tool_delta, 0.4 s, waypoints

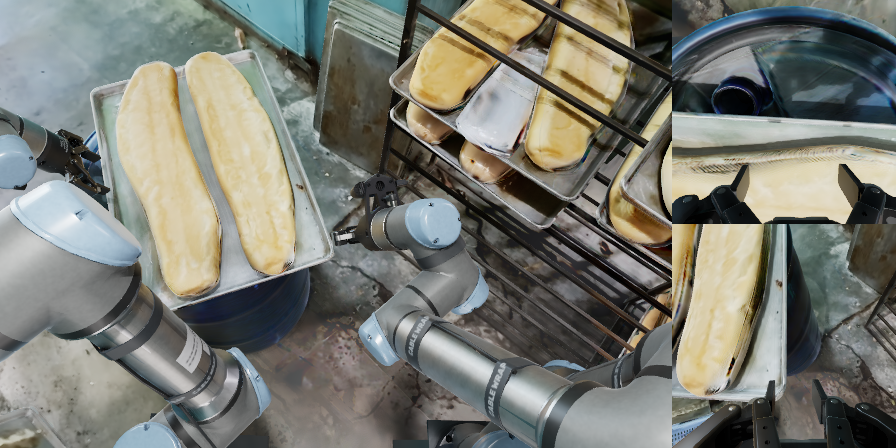R 32 905 387, -40 86 30, 89 31 33, 40. L -505 900 525, 34 93 15, -40 0 91, 88. Camera 1005, 1 91 42, 100 -1 0

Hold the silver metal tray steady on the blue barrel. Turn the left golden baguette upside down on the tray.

R500498503500500500501 L502503501500500498500
